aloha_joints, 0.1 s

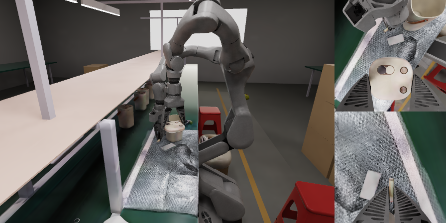R joints 30 0 -121 -84 122 -58 -15, 398 63 49, 1 2 -100, 93 -37 0, 11. L joints -83 47 153 -139 -121 58 7, 294 214 215, 0 0 -100, -85 -53 0, 114. Camera 189 1217 665, 13 -93 -34, -99 -14 0
[-1.456, 0.821, 2.675, -2.420, -2.103, 1.014, 0.118, 0.95, 0.521, 0.002, -2.119, -1.467, 2.134, -1.006, -0.266, 0.09]

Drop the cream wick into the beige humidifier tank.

[-1.456, 0.821, 2.675, -2.420, -2.103, 1.014, 0.118, 0.91, 0.543, -0.004, -2.110, -1.479, 2.147, -1.018, -0.269, 0.08]
